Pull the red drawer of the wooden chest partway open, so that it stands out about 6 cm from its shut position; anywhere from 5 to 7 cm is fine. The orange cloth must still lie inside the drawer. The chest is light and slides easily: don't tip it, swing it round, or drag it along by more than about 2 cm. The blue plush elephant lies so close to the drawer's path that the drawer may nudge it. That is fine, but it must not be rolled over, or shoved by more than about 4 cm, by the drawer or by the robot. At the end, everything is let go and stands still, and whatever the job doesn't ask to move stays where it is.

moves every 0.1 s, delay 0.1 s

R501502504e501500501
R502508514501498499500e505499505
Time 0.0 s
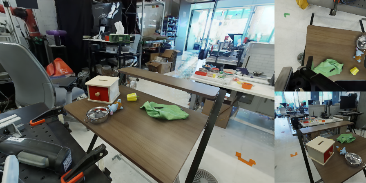C524 R501471317501600502414500551089e396396257

R504516531502496498500e510499511
R505528551504494497500e516498519
R504540571505493496500e523499527
R501552586507492496500e528500535
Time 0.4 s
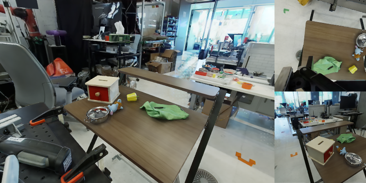C524 R501475326503600503412501547089e398396259

R496561596508491496500e532502542
R488570602509491496500e533504548
R479576605510491497500e533508553
R470581604511492497500e533512557
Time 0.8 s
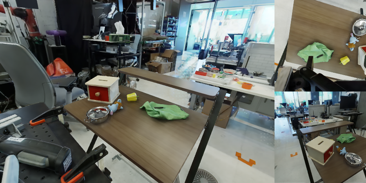C524 R498493354507599511407502536089e406396271

R461585600511493498500e531516559
R453586592511494498500e528520560
R446586582511495498500e524523560
R440584572511496498500e519526559
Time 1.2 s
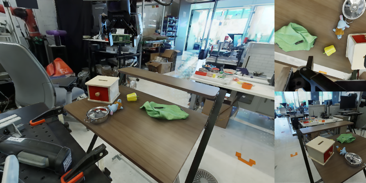C524 R485518384507597522404501527089e415401288

R437580559511498499500e515528557
R437574547510499499500e511530553
R441567535509500499500e508530548
R445558525508500499500e505529543
